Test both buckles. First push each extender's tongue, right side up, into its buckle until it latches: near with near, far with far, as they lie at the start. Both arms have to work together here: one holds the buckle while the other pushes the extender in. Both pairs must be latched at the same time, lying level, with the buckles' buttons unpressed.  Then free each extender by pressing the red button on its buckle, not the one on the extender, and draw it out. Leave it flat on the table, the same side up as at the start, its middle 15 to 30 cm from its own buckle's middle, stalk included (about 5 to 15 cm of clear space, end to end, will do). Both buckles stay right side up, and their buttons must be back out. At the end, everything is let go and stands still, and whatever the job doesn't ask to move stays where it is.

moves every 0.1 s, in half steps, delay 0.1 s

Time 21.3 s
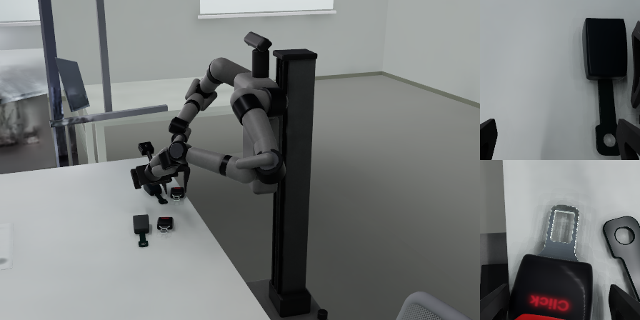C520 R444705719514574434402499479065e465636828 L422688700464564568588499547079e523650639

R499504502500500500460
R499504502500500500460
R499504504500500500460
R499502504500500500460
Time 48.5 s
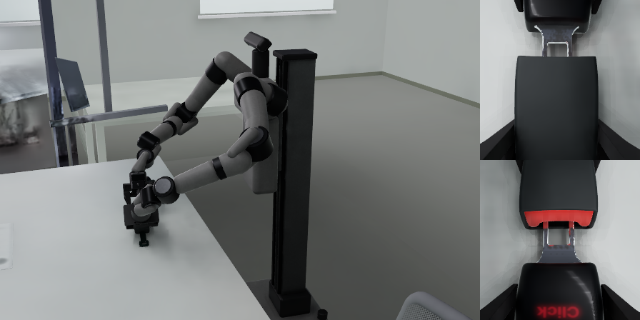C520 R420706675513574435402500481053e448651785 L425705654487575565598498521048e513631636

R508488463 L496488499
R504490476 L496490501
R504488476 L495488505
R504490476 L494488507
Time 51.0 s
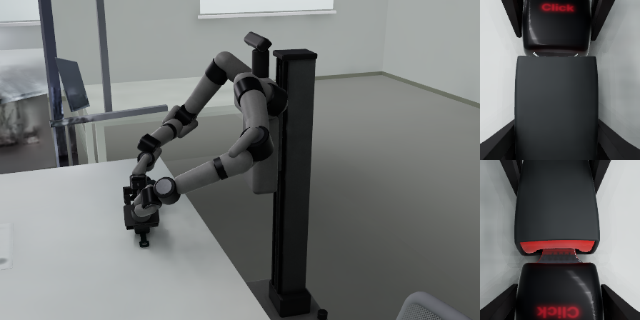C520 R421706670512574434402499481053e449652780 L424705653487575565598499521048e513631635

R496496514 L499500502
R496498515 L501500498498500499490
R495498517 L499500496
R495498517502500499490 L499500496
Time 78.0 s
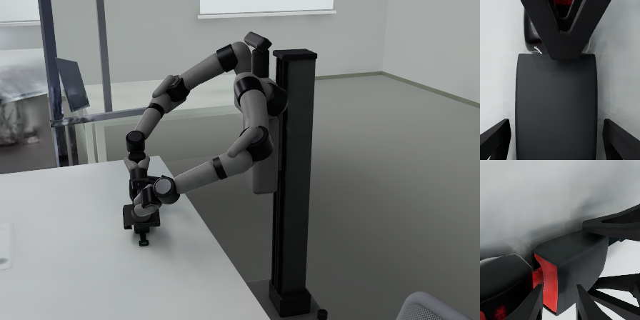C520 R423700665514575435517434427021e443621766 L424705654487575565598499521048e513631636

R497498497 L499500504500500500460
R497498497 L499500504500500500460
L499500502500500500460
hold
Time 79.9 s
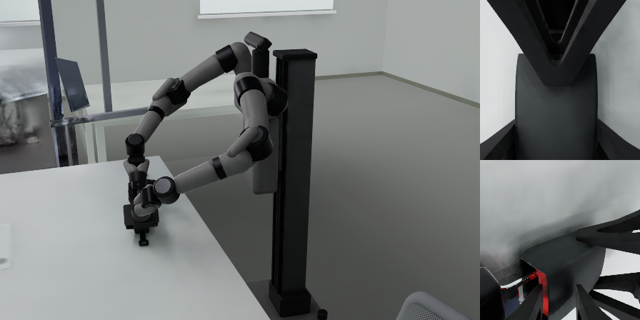C520 R422701661513575435516433427021e443623762 L424705654487576564598499521048e513631636

R508496492
R508496492
R506496491
R506496493
R506496493
R504496493
R500484515
R496470536
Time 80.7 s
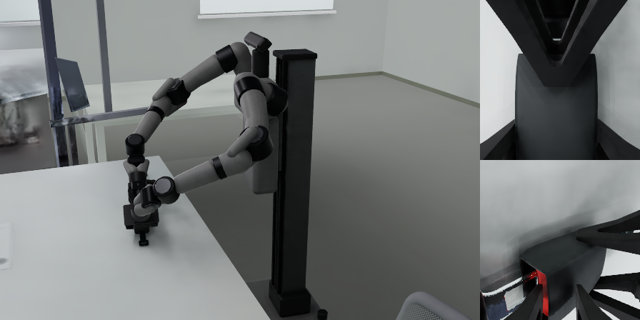C520 R423700663514574434516433428021e443621765 L424705654487576564598499521048e512631636

R491466547503510488500
R482472551505524481500
R482484553508530477500
R482488553509530475500
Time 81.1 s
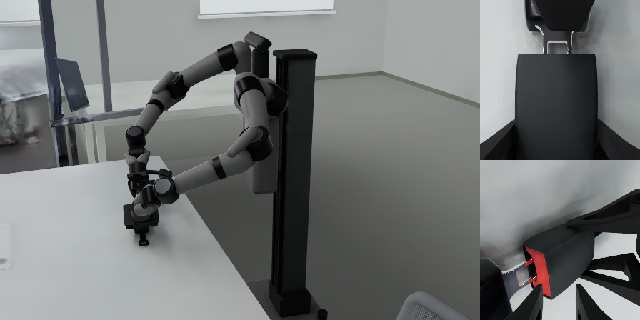C520 R422694669515573433499433426021e442618772 L424705654487575564598499521048e512631636

R482494543509530475500
R487498532509530475500
R495500528509528473509
R497500528509528473509
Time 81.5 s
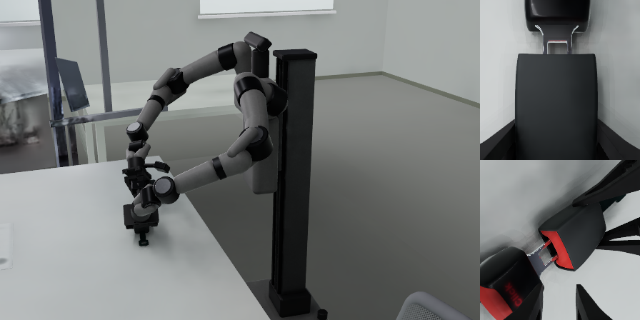C520 R420693674515573433471439427025e442617779 L424705654487575564598499521048e512631636

R492502529509530473512
R493500527509530473507
R495500528509530473510
R495498526507528475507
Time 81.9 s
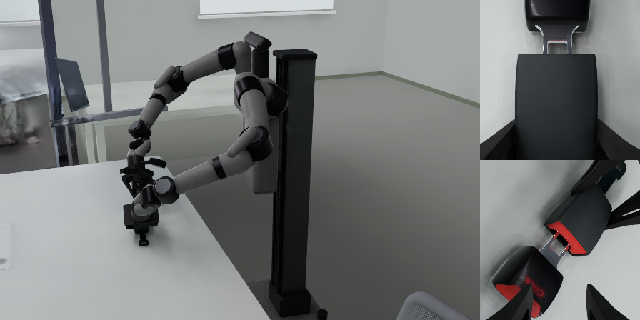C520 R419693679514574434442452434039e442616784 L424705654487575564598499521048e512631636

R494500523507528475511
R494504523509530473508
R496504515507530473512e501512519
R497504512505528472508e502516517
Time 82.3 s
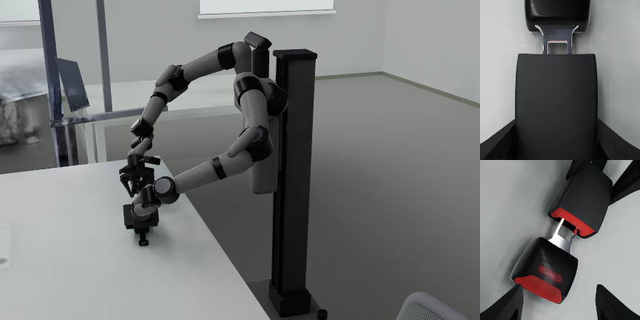C520 R418693681513574434424465445051e442616786 L424705654487575564598499521048e512631636

R501512513506528471512
R500516515507530473508
R499508510507530473512
R497506510505530474508
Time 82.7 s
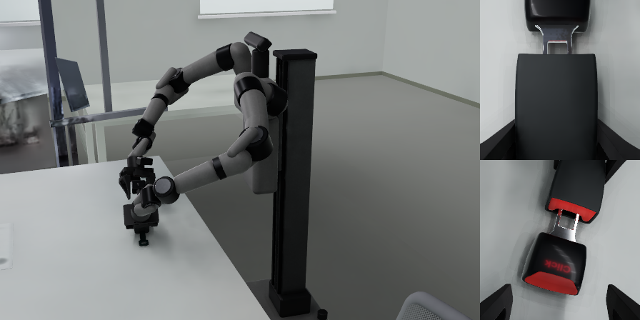C520 R418696683515575435408487464067e442619788 L424705654487575564598499521048e512631636

R495506509504528476511
R499510510504528476508
R498504508502516486500
R499500504501504496500
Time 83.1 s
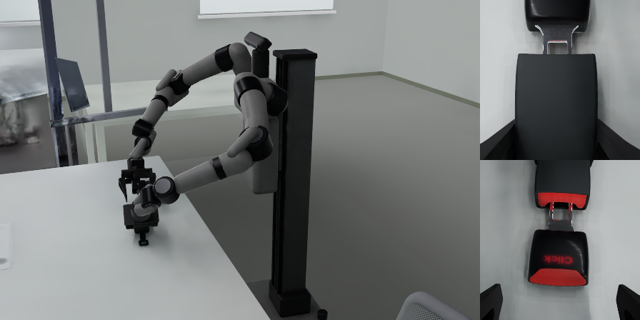C520 R418697684514574435403499477076e442621788 L424705654487575564598499521048e512631636

R497498503
R497498503
R497496503
R497496503
R497498503
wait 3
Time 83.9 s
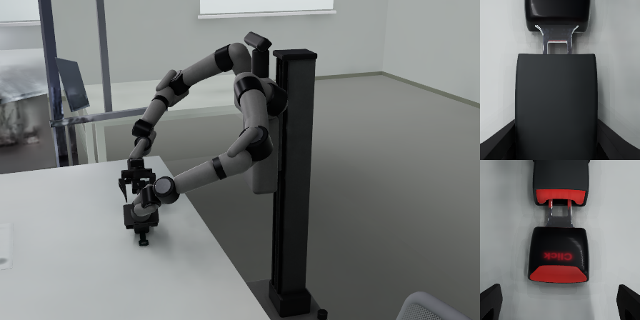C520 R417698685514574435403499478076e442621788 L424705654487575564598499521048e512631636

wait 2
R506512485
R509524473500502500500
R511528468
R509520482
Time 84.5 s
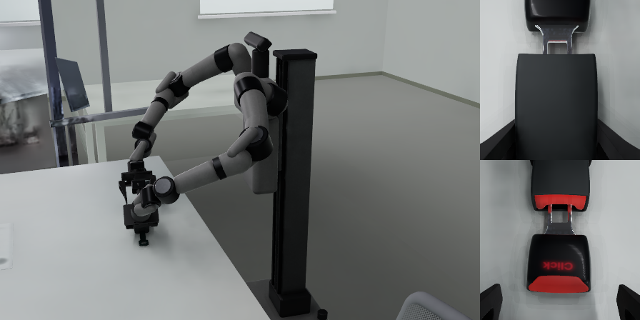C520 R419700681515574434402500478076e442623786 L424705654487575564598499521048e512631636

R501516488
R499516487
R500518485
R502514486
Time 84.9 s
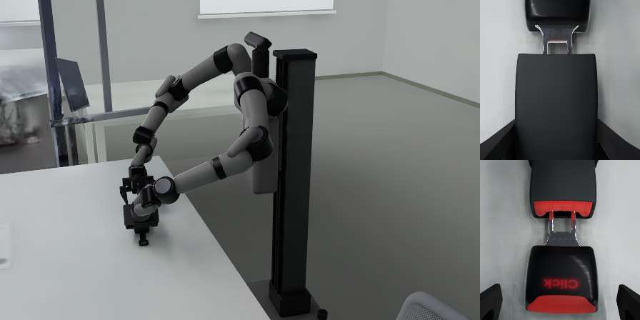C520 R420703679515574435402500478076e442626783 L424705654487575564598499521048e512631636

R501514488
R499514487
R499512487
R501508490
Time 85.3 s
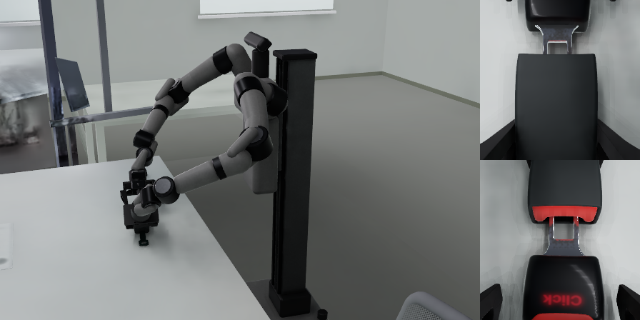C520 R420705677515574435402500478076e442627781 L424705654487575564598499521048e512631636

R500504494499502502460
R497502497499502502460
R497502497499500502460
R499502498499500502460
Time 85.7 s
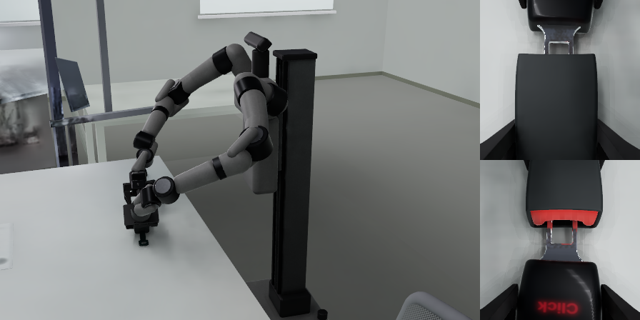C520 R420706677514574435402500479053e442628781 L424705654487575564598499521048e512631636

R499502498499500502460
R500502500500500500460
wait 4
R497500512
R496500522
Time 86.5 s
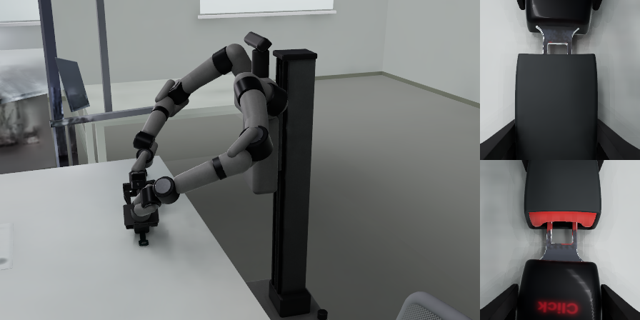C520 R419706677514574434402500479053e442628782 L424705654487575564598499521048e512631636

R490496539
R482494553
R476496560
R475494555
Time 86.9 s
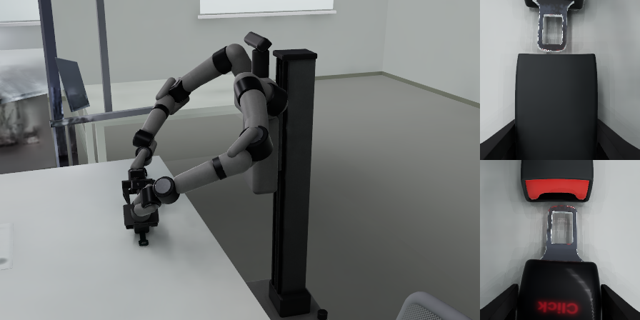C520 R416706685513574434402500480053e443627786 L424705654487575564598499521048e512631636

R479494546
R484492535
R491494527
R492496521
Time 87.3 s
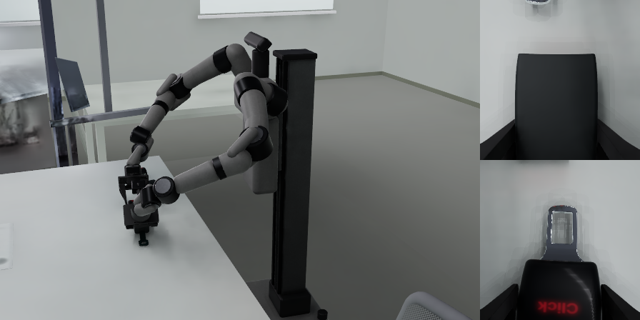C520 R412706693513574434402500480053e443625791 L424705654487575564598499521048e512631636

R494498515
R494498515
R496498515
R493500517
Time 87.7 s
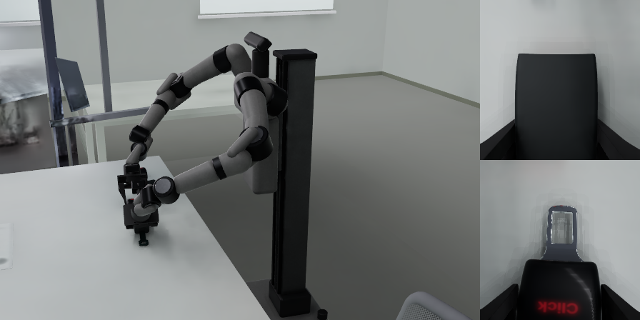C520 R411706694514574434402500479053e444624793 L424705654487575564598499521048e512631636

R493500517
R494500513
R495500511
R498500508
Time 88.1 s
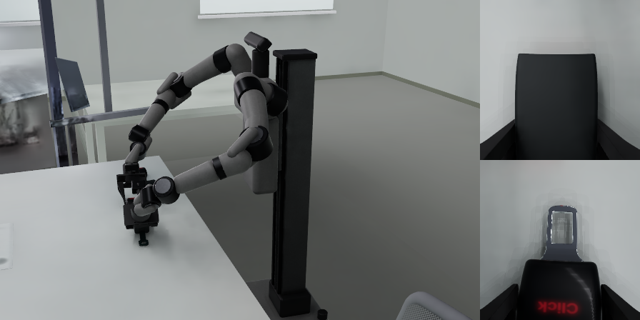C520 R411706696514573434402499479053e444624794 L424705654487575564598499521048e512631636

R498498508502498501524 L500500500500500500529
R496498507502498501524 L500500500500500500529
R498500508502500501522 L500500500500500500525
R499498504500500500505 L498496499500500500507
